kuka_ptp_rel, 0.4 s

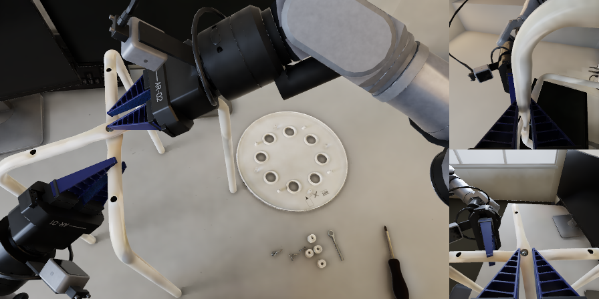R joints -103 -43 60 -74 41 -56 41, 402 165 463, -12 91 -39, 99 12 -1, 20. L joints 16 81 -3 -126 33 -47 136, 339 164 438, 44 -83 35, 5 -37 -93, 18. Camera 151 28 838, 46 -3 -89, -7 -100 0

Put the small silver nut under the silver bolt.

R: PTP_REL {A1 4.06, A2 -6.69, A3 -0.51, A4 -8.84, A5 -3.11, A6 3.97, A7 -8.04}
L: PTP_REL {A1 0.00, A2 -0.03, A3 0.15, A4 -0.08, A5 -0.04, A6 -0.07, A7 -0.01}
L: GRIP(0.0)
